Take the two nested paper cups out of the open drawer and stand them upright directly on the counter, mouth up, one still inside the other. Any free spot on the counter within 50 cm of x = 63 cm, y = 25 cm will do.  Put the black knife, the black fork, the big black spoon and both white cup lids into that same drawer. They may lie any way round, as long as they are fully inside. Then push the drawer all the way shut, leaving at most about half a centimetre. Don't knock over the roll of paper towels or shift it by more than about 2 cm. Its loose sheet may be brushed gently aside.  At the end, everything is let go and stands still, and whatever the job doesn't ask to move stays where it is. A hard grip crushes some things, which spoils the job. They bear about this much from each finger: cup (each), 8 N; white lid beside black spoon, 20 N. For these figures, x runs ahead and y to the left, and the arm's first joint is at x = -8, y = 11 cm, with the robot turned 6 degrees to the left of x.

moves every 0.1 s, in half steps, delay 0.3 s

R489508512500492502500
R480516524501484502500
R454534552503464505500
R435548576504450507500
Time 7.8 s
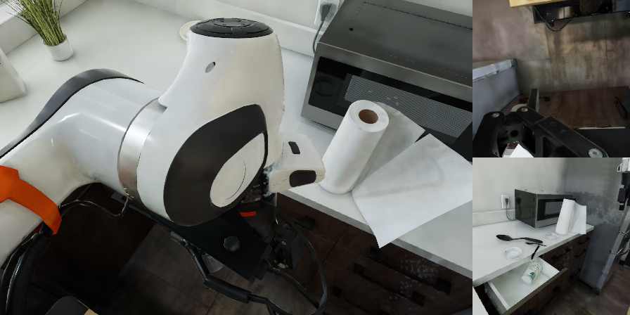C554 R507620292508597478421520558088e434560208

R413564598504434509500
R402574611503424511500
R398578618505420514500
R397580620505418514500
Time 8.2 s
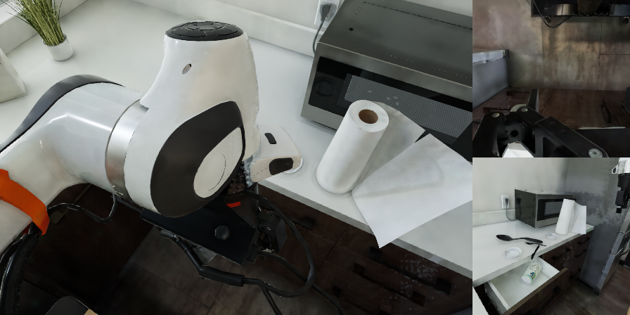C554 R500624299510598481412518544088e436560207

R397580620504416516500
R397580620502416515500
R397580622502416515500
R396580624502416515500
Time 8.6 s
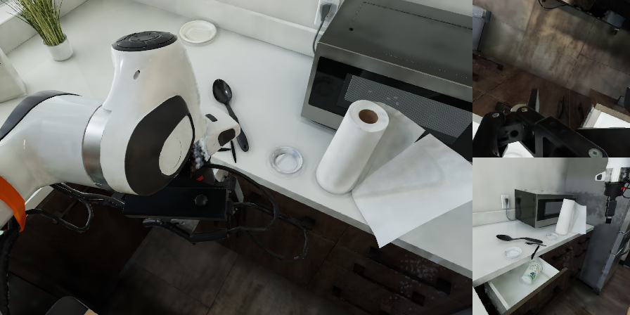C554 R484636316511599487401512506088e442558210

R394580626502416515500
R393578630502416515500
R392574634502416515500
R393572636502418515500
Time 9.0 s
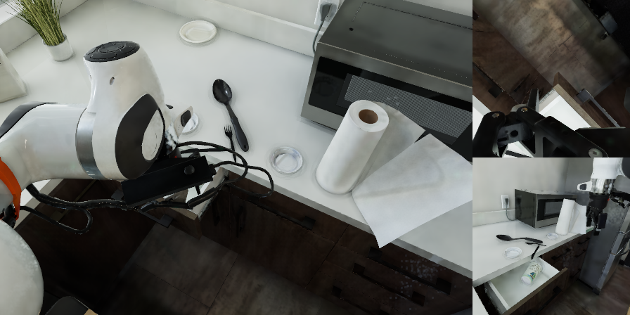C554 R468648332510599493407507464088e448555220

R404566626502426515500
R415558615500434515500
R438542590501452511500
R455526571502466509500
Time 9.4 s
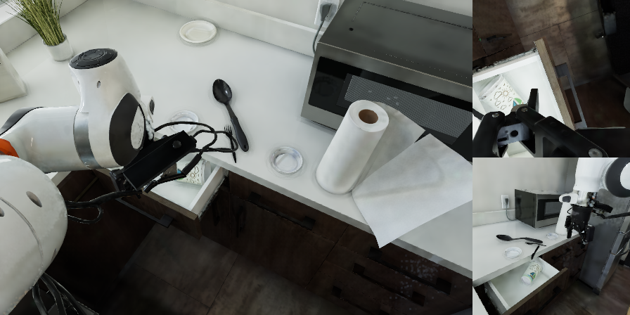C554 R452660349506600498430503429088e451554236

R471510548502478507500
R483498533500488506500
R488494524501492504500
R491492518501496504500
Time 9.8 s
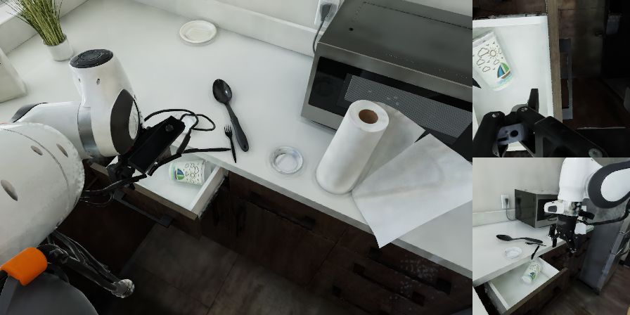C554 R444667359502600499449500414088e452555249

R492494515
R492494515
R493496513
R496498507
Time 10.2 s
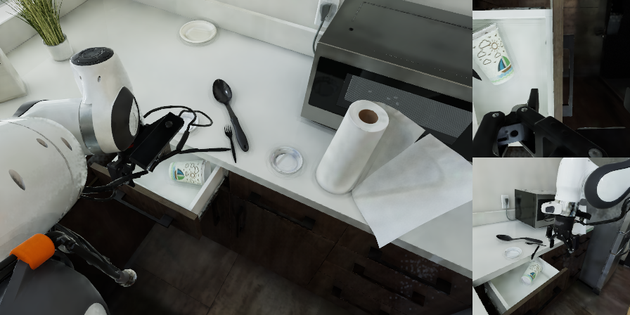C554 R443667361502600499451500413088e452555252

R497500503
hold
hold
R501498496
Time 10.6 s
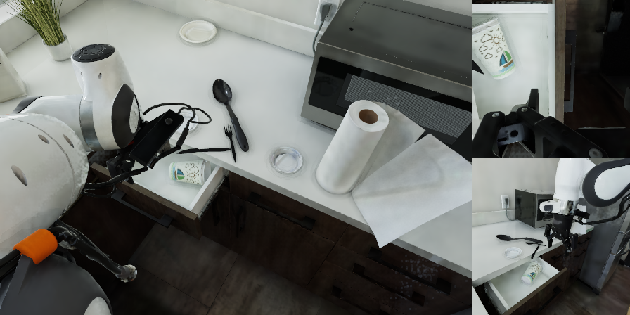C554 R442667363500600500452500412088e452555252

R501498496
R501498496
R501498496
hold
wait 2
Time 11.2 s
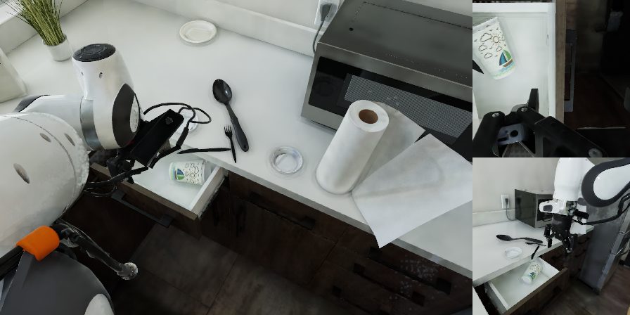C554 R442667363500600500452500412088e452556253

R500524498
R502548499
R504598501
R507640504
R509666506
R513676507
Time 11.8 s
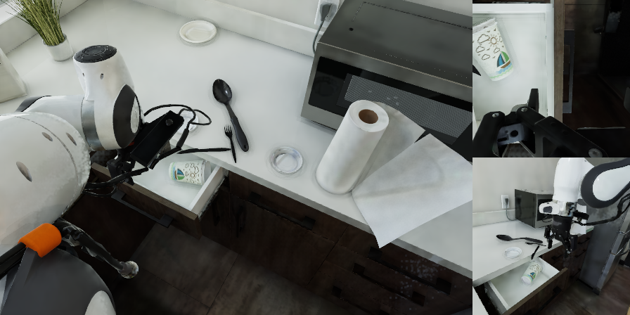C554 R442669363500600498452498412088e453556255

R513664507
R511650507505502497500
R509634506507502498500
R509624506507502498500
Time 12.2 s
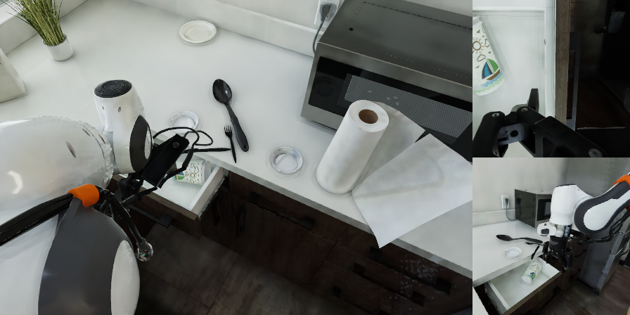C554 R442691363499600497453497412088e454560266

R503598497505504495500
R497574487505504495500
R483542469507504498500
R473518452507502498500
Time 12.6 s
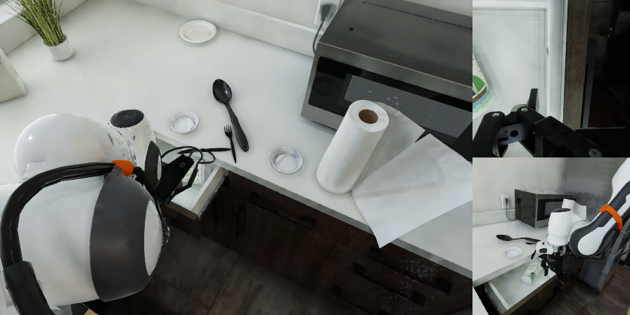C554 R442711363498600497454497411088e455566278

R467504434507502498500
R463494425507502496500
R455492408505502497500
R451490399
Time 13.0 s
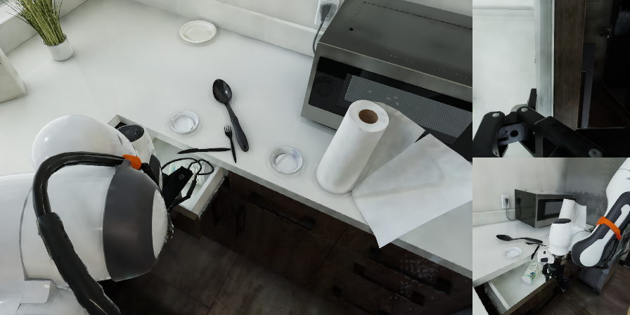C554 R440719360498600497453497412088e455569282

R448490394
R448490396
R449488398
R451488401505500497500
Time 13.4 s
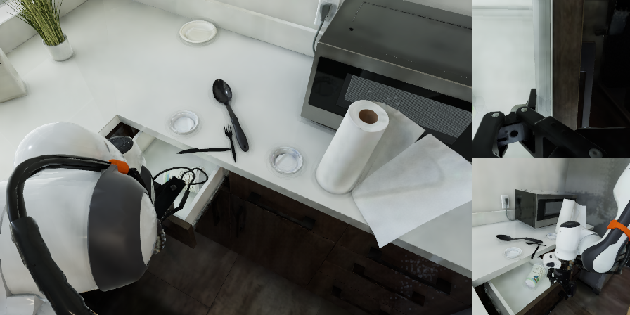C554 R436719351499600498453497412088e453566278

R455486408507500498500
R458486415507500498500
R471486437507500498500
R480486458506500500500
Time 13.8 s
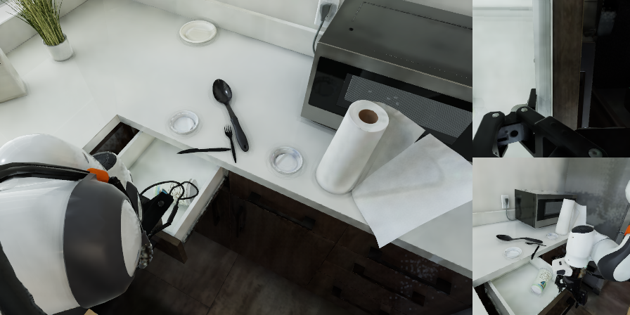C554 R430719340499600497453497412088e451563273

R490488475508502500500
R496490483508502500500
R498492485508502500500
R498492485506502500500
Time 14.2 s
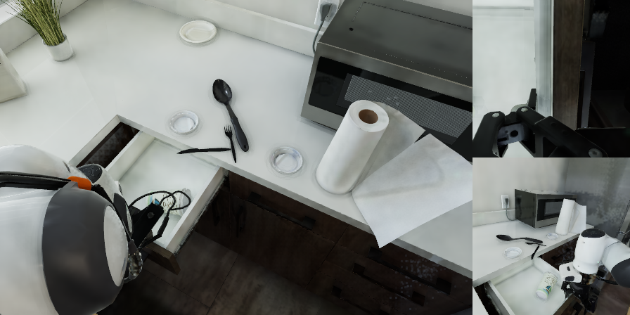C554 R426718333500600496454497412088e449561269

R498492485
R498492485
R499494489
R498496493
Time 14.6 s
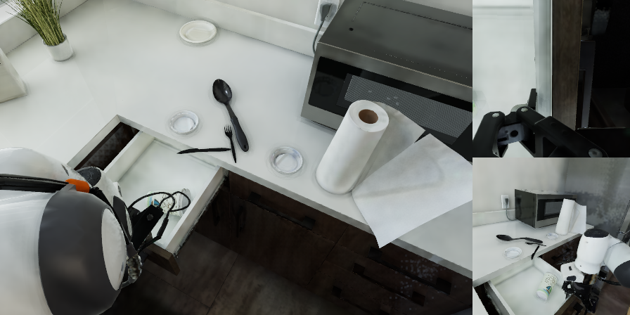C554 R425718332499600499453499412088e449561268

hold
hold
R499504504
R499504504
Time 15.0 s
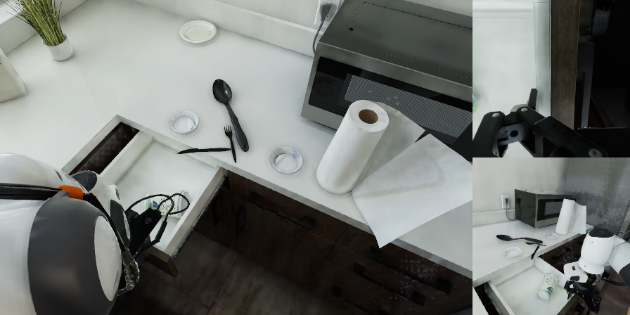C554 R425717330500600500453500412088e449560266

R499504504
R499504504
R499504504
R499504504
R499504504
R499504504
R501480504499496496500
R502458507498492493500
R507416512495488486500
R510378517495482480500
R521372532495478478500
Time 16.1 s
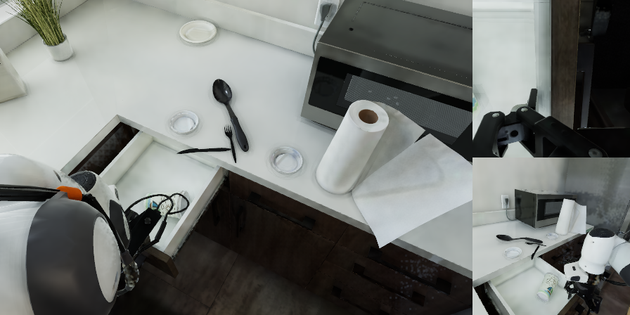C554 R425716330501600500453500411088e449559265

R530380543495476478500
R549420566493474478500
R562456588491474477500
R578490617487472476500
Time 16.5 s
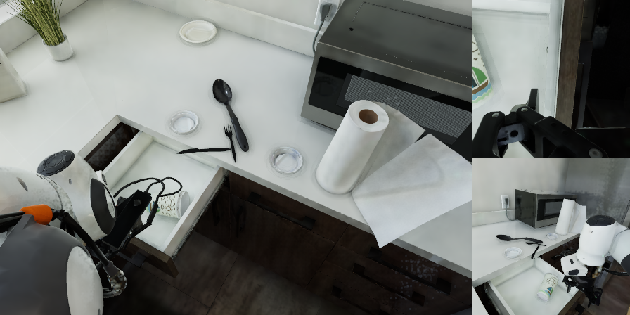C554 R426703333510599497460501408088e449557257

R587514638486472476500
R587530646483474477500
R581538644483476479500
R565536620486480484500
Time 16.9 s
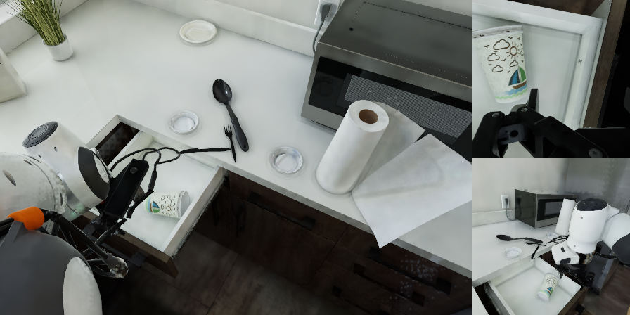C554 R434693345524597498472505404088e449557257

R550528595489484487500
R532518560490488491500
R520508536493492496500
R512500519494494499500
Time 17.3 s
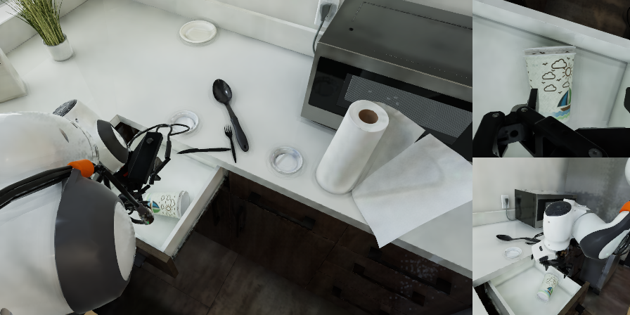C554 R445697363535594497483503401088e450563273

R512496511494496499500
R511496507494496499500
R511498507494496500500
R509500506
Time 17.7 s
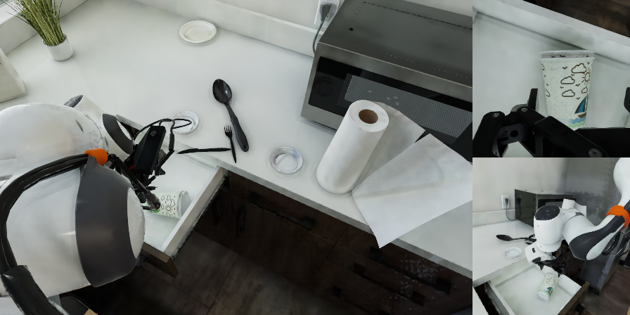C554 R446699368537593497486502401088e451566279

R505502503
hold
hold
hold
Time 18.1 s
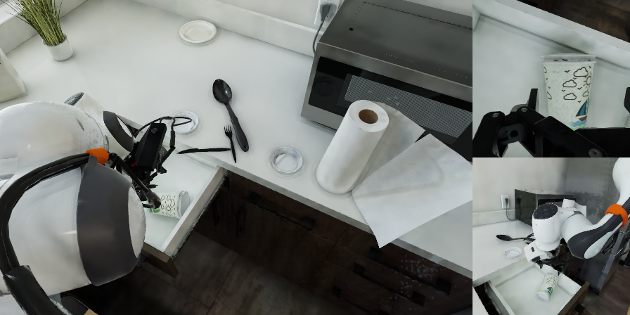C554 R448698369538592496488500401088e451567279

hold
hold
hold
hold
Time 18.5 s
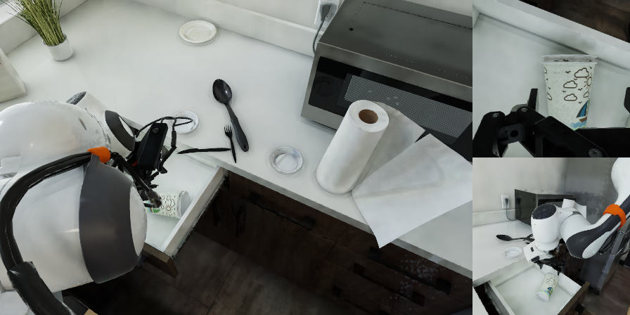C554 R448699369537593495488499401088e451567280

R498524500
R496550501
R495584503502502500500
R494608509
R498608514506502500500
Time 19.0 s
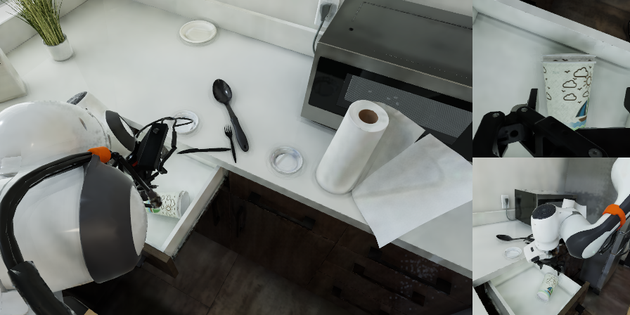C554 R448700368537593494487499401088e451568281

R502600515507502498500
R506586516507502498500
R508574517509502498500
R509568515509502498500
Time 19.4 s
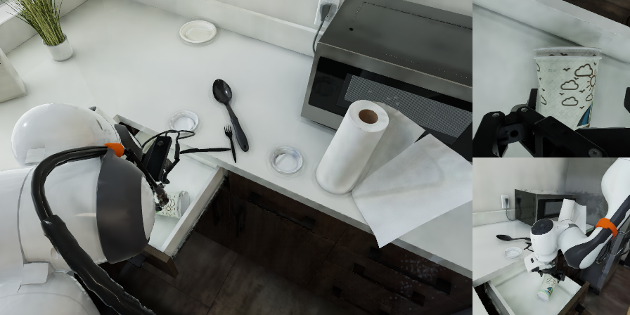C554 R448713367536593492487496401088e451573287

R511564513509500498500
R505546514509500498500
R498528514509500498500
R492514515509500498500
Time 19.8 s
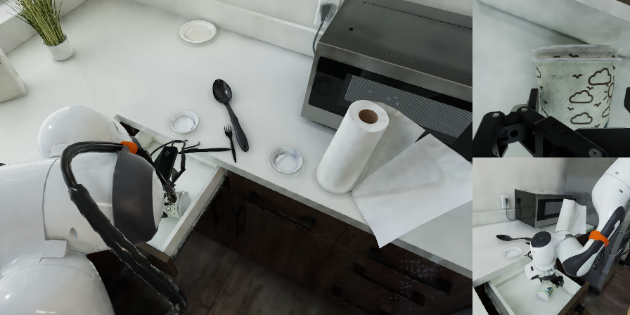C554 R450724367537593491486496401088e452578293

R490504514509500498500
R491504512509500498500
R493504511509500498500
R494504507506500500500
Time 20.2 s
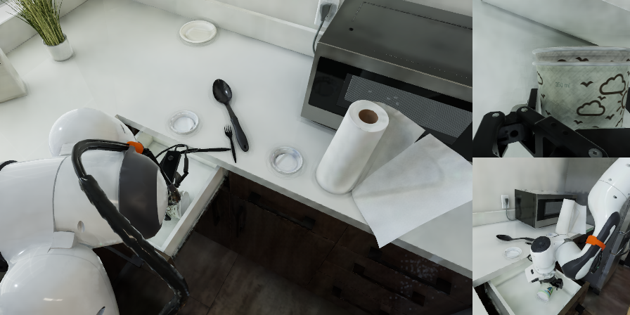C554 R452728367537593491486496401088e452581295

R498504501
hold
hold
hold
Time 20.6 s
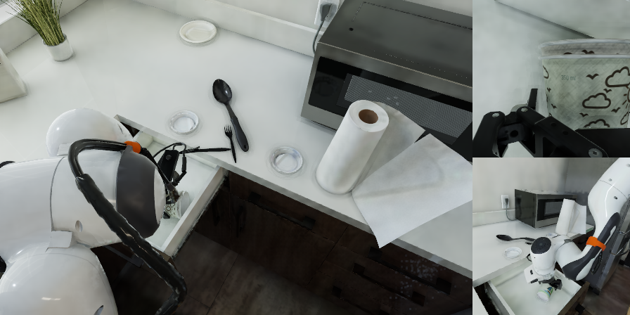C554 R451728369537593494487499401088e451581296

R499500496
R499500496
R499500496
R499500496
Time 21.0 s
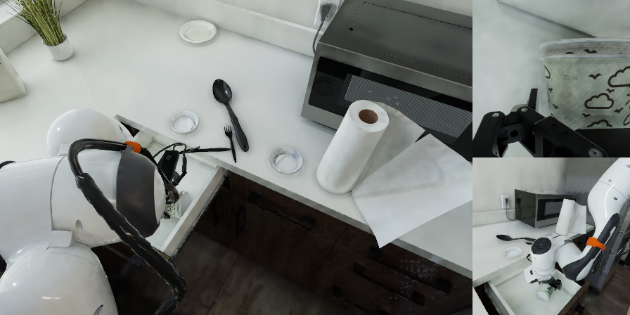C554 R451728369537593494486500401088e451581296

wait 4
R500496500500500500490
R500496500500500500490
R500496500500500500494
hold
R509496498
R517496498
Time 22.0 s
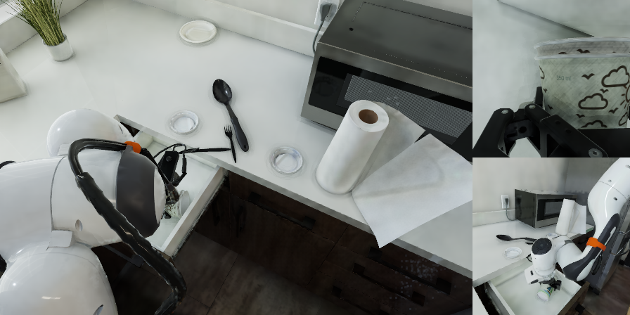C554 R451729369537593494486499401078e451581296

R524496496500500498500
R530496495
R524496496
R516496496
R509480496500500492500
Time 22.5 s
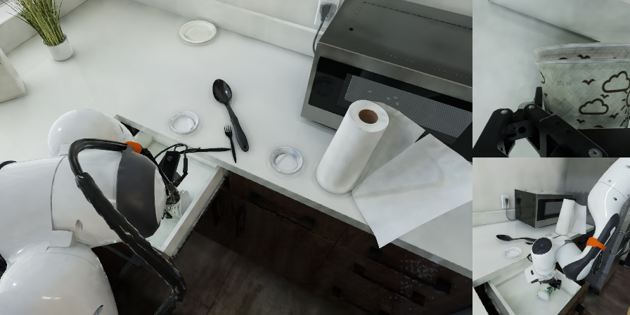C554 R452729369538592494486499401079e451581296

R505462497498500485500
R503448497497500479500
R501436496495500472500
R500430500495500472500
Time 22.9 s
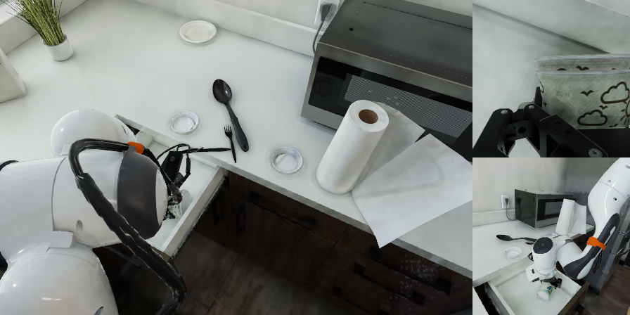C554 R454728369539592495486500401079e451581295

R501430502495502470500
R507416506495502470500
R513402505495502470500
R515388506496502466500
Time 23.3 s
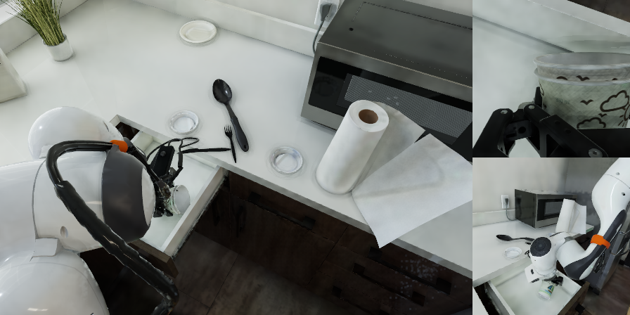C554 R453720368548587494487500401079e448578292

R517380504495502464500
R516370504495502455500
R514362502493502447500
R512360503492502442500
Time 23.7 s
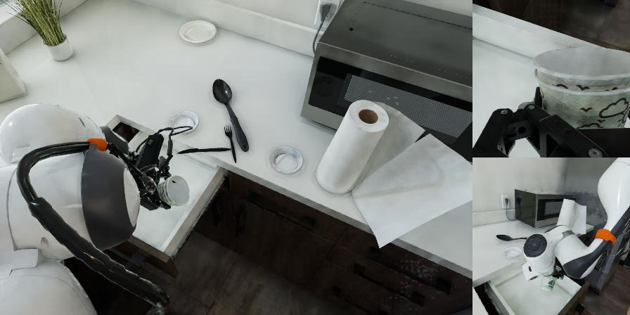C554 R455707368560579492487500401079e445575289

R509362504492504442500
R507386506493504453500
R507408506493504461500
R504446507496504476500
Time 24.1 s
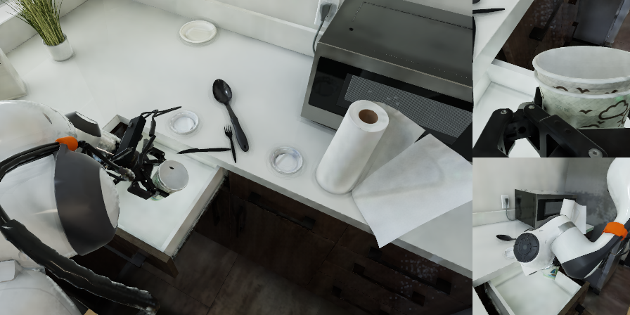C554 R457687367579561491488500401079e441573285

R502474507496504484500
R500490506496504491500
R500496506496506493500
R499496506495506495500
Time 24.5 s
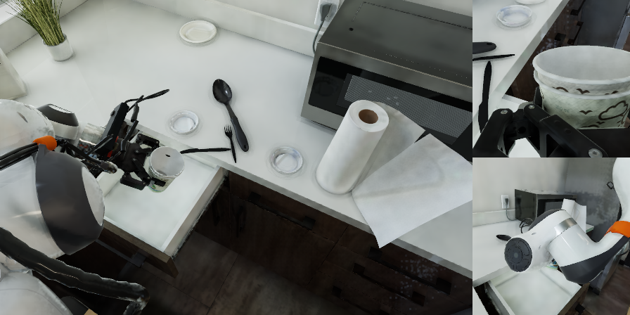C554 R458674367588547490488501401079e437573284

R497496505495504495500
R494500507497504497500
R495502505
hold
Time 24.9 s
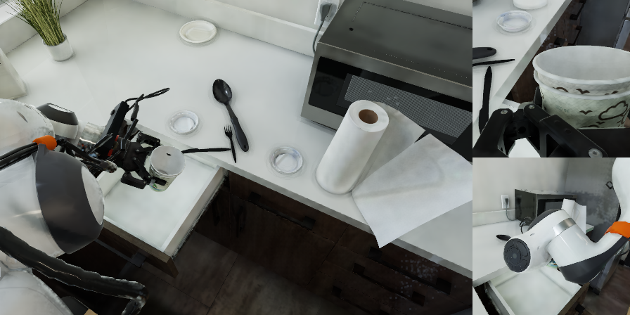C554 R459673367589545489487501401079e437573285

hold
hold
R499498496
R500498494
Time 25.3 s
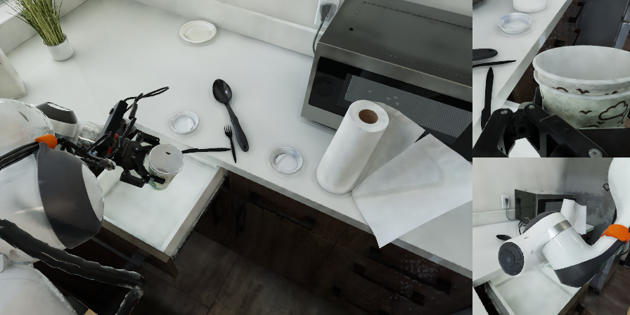C554 R458673368589543488486501401079e436575287

R500498494
R501498496
R501498496
R501496496
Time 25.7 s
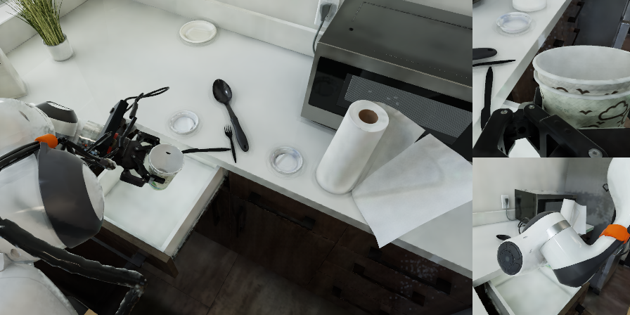C554 R458673368589544487486500401079e436575287

R501496496
R499490518500492498500
R498482539499484496500
R496470580500470492500
R492462613502460490500
R488460644503450488500
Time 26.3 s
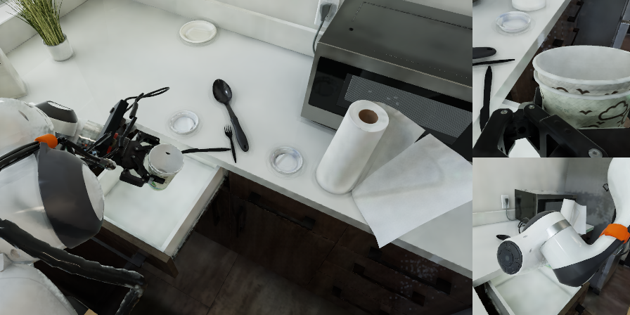C554 R458673369589544488487499401079e436575287

R486462660503446486500
R484470669503442486500
R483480673503442486500
R482492677503440486500
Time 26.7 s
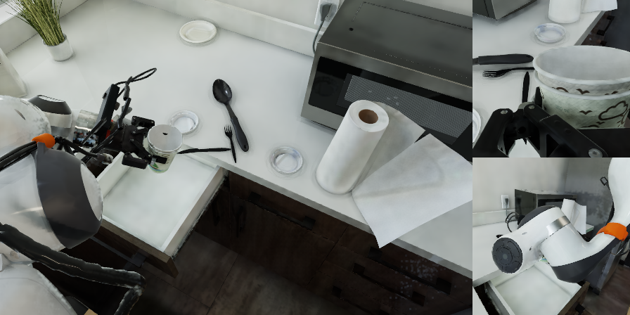C554 R458665383592539505505500400079e435575287

R480500678504440484500
R480506678503440486500
R479512680505440487500
R479516680507440487500
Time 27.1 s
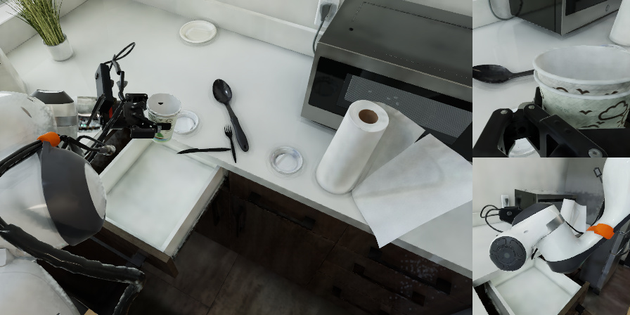C554 R456659407589532532534501406079e436577289

R477518682507440489500
R473524681507440489500
R471526680508440492500
R471536664508442492500
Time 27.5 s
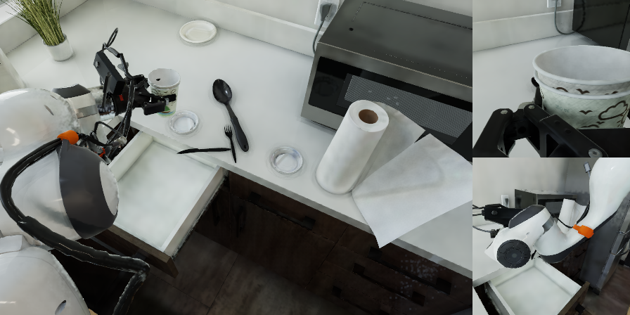C554 R454656431578523559560501420079e437582294

R473546646510442494500
R475566613507458498500
R480582588503474503500
R479596559503486505500
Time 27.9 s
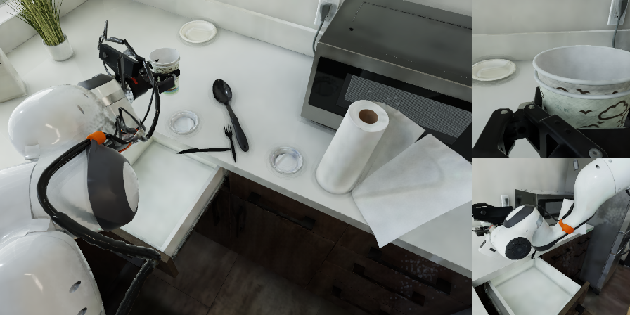C554 R451656454559516579580498441079e440591302

R475602541502490507500
R479596528502492507500
R481584518502492507500
R484568513502492507500
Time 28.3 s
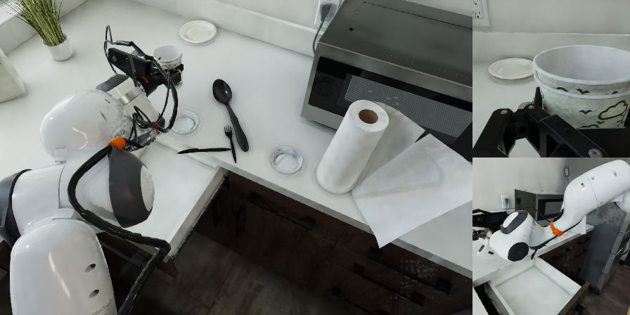C554 R451663465550513585586497450079e442601308

R485558509503494505500
R488544507503494505500
R490534506503494505500
R490528506503496505509
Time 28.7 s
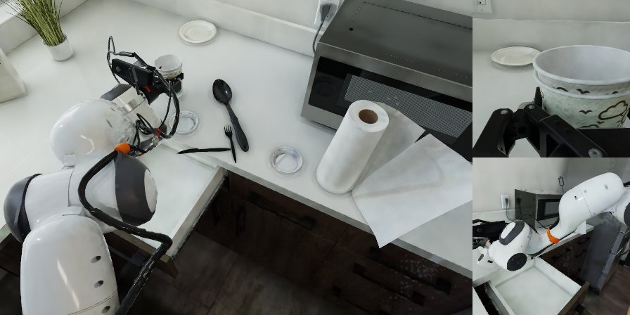C554 R449672466549514586587497451079e441608310

R492526506503496505509
R492526506503496505507
R493528504503496505500
R495528505
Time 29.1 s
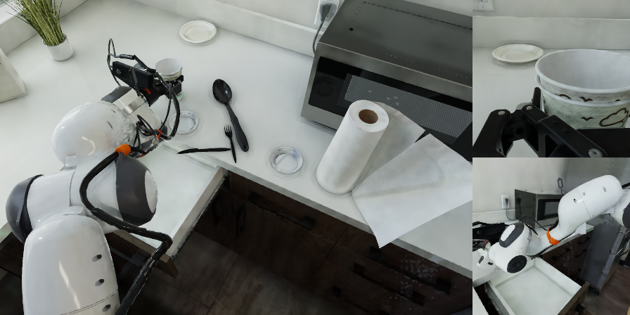C554 R449674466549514586587497451085e441609311

R495520505
R497510503
hold
R500496502
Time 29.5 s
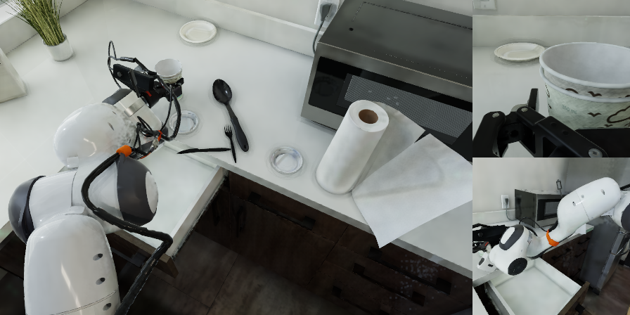C554 R448677467548513587588499452088e441611311

hold
hold
hold
hold
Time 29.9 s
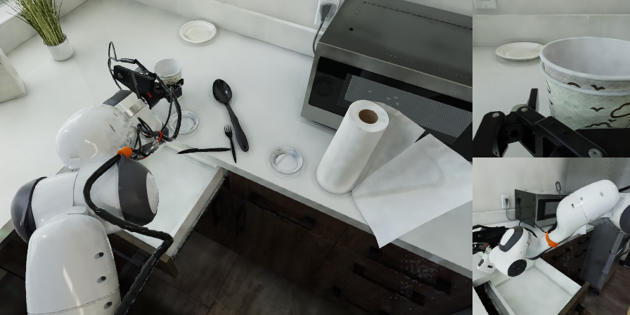C554 R448677467547513587588500452088e441612312

hold
hold
hold
hold
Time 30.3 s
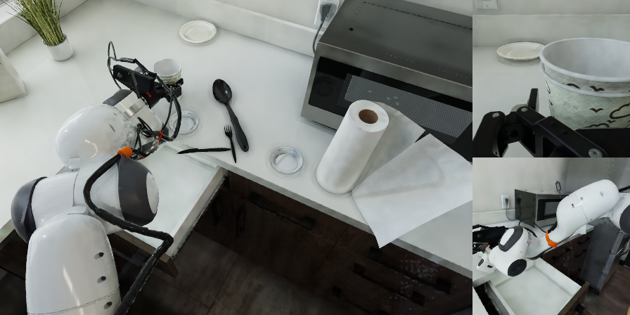C554 R448677467547513587588500453088e441612312

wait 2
R490496481
R481494462
R470490441
R464486423
R456476396
R451472376
